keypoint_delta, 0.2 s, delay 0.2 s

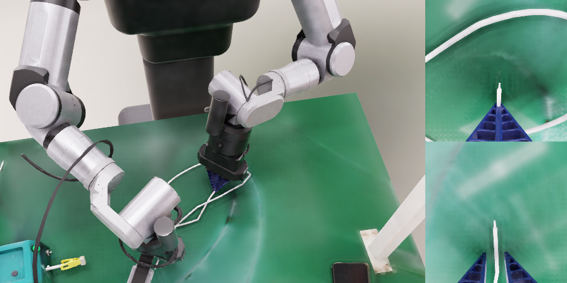R -116 1111 364, 0 100 0, -94 0 33, 20. L 11 1107 528, -13 97 -22, 86 0 -50, 3. Camera 1123, 0 86 51, 100 0 0

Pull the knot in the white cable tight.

R499501501481499506519499493 L500500500496500502503500497
